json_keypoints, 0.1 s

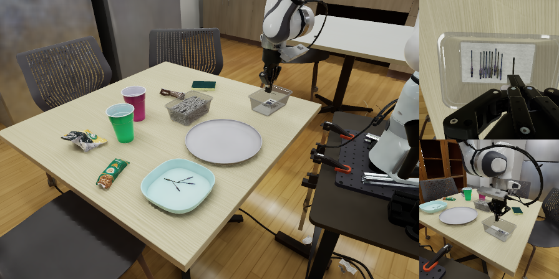R 444 -261 88, -1 1 -100, 28 96 1, 3. Camera 215 790 583, 35 -74 -58, -91 -42 -1
{"arm": {"points": [445.1, -261.9, 207.5, 440.4, -271.6, 87.4, 446.9, -249.4, 87.6]}}

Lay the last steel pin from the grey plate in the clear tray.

{"arm": {"points": [448.0, -263.8, 178.9, 444.4, -273.4, 59.0, 450.8, -254.5, 58.9]}}
